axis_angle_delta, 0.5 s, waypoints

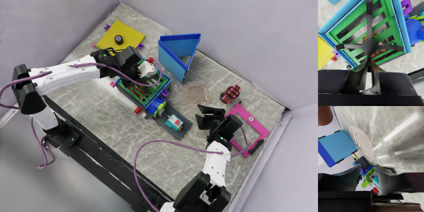R 464 -204 65, 54 51 -67, -58 -35 -74, 55. L 384 129 116, 31 -24 -92, -61 -79 0, 11. Camera 201 -149 883, 20 15 -97, 58 -81 0

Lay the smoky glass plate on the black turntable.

right position: 2.4 0.9 -3.3; rotation: 0.82 0.57 -0.08 0.5; gripper: 3.4
left position: 0.0 -0.1 0.0; rotation: -0.41 -0.91 0.01 0.1; gripper: 3.4
